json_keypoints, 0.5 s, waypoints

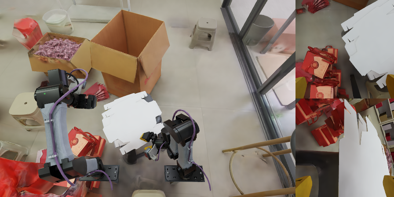R 162 -8 502, 13 90 -41, 48 30 82, 80. L 270 275 809, 45 -3 -89, -6 -100 0, 92. Camera -113 -43 1435, 54 1 -84, 1 -100 -1
{"right": {"points": [146.2, -116.7, 551.3, 138.0, -23.5, 460.9, 185.8, 7.0, 543.7]}, "left": {"points": [216.0, 278.3, 915.7, 266.3, 218.6, 808.7, 273.5, 330.6, 808.5]}}

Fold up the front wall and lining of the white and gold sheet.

{"right": {"points": [162.1, -89.0, 548.4, 164.9, 5.8, 459.6, 208.7, 32.3, 545.3]}, "left": {"points": [215.5, 277.8, 915.5, 265.5, 217.7, 808.4, 273.4, 330.3, 808.4]}}
